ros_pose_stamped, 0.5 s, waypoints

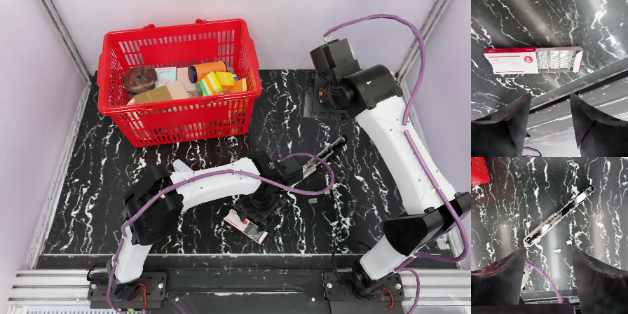R 340 -183 309, 63 -5 -78, -7 -100 0, 55. L 154 -21 71, 2 -2 -100, -61 -79 0, 48. Camera -170 13 957, 51 1 -86, 0 -100 -1
right_pose: {position: {x: 0.3400, y: -0.1828, z: 0.3091}, orientation: {x: 0.942, y: -0.032, z: 0.335, w: 0.012}}
right_gripper: {position: 0.0545}
left_pose: {position: {x: 0.1537, y: -0.0208, z: 0.0709}, orientation: {x: 0.946, y: -0.323, z: 0.013, w: 0.004}}
left_gripper: {position: 0.0481}

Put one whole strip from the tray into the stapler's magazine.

right_pose: {position: {x: 0.3400, y: -0.1828, z: 0.3091}, orientation: {x: 0.942, y: -0.032, z: 0.335, w: 0.013}}
right_gripper: {position: 0.0551}
left_pose: {position: {x: 0.1654, y: -0.0347, z: 0.0644}, orientation: {x: 0.953, y: -0.302, z: -0.003, w: -0.005}}
left_gripper: {position: 0.0482}
